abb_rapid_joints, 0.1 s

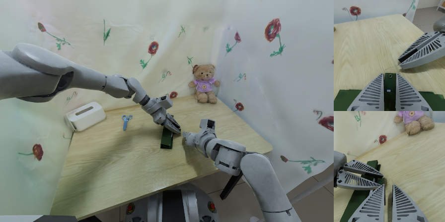R joints -90 -7 -9 -136 51 -53 -37, 362 -82 40, 77 22 -60, -2 -93 -37, 19. L joints -20 24 131 -63 -69 -7 -47, 407 -39 30, -6 -66 -75, -100 9 0, 29. Base. Camera -114 24 578, 78 -1 -63, -1 -100 -1
T_ROB_R: MoveAbsJ [-90.2,-7.4,-8.7,-136.0,50.6,-53.4,-37.0], vmax, fine, tool0;
T_ROB_R: g_MoveTo 19.3;
T_ROB_L: MoveAbsJ [-19.9,24.5,131.1,-62.7,-69.3,-6.8,-47.4], vmax, fine, tool0;
T_ROB_L: g_MoveTo 29.5;
Set_base [0.0,0.0,0.0];

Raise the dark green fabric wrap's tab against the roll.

T_ROB_R: g_MoveTo 20.0;
T_ROB_L: MoveAbsJ [-19.8,24.3,131.0,-62.5,-69.3,-6.8,-47.4], vmax, fine, tool0;
T_ROB_L: g_MoveTo 41.7;
